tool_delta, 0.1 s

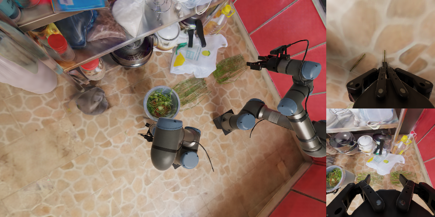R 740 822 366, -25 86 45, 88 1 47, 88. L 244 1391 -31, 5 100 9, -89 0 45, 2. Camera 1404, 24 97 9, 97 -24 0

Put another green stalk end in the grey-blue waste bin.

L500500497500500500501
